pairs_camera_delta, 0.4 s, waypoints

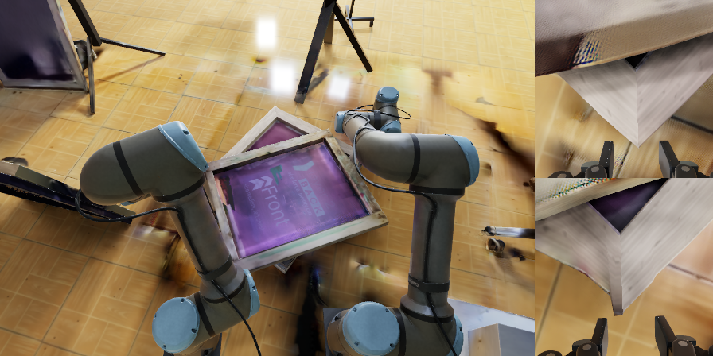R 435 -125 1393, 2 54 84, -14 -83 53, 42. L -335 53 1302, 2 54 84, 13 83 -54, 42. Camera 1224, -2 -53 -85

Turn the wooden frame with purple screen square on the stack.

R: position x=+2 y=-15 z=-22 rotation rx=+0.1 ry=+0.0 rz=+0.1 grip=+1 | L: position x=-3 y=-15 z=-24 rotation rx=+0.0 ry=+0.0 rz=+0.0 grip=+1
